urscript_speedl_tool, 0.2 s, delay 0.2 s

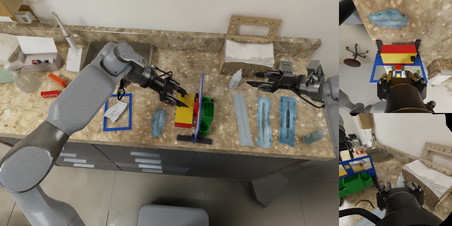R 326 695 490, -70 52 49, 58 0 82, 43. L 65 669 370, 75 65 -11, 14 1 99, 41. Camera 821, 0 90 43, 100 0 0

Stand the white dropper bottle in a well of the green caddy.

speedl(in_tool([-0.001, 0.032, -0.006, -0.08, 0.01, 0.06]), a=5) # right
rq_move(134) # right
speedl(in_tool([0.000, 0.000, 0.000, 0.00, 0.00, 0.00]), a=5) # left
rq_move(133) # left
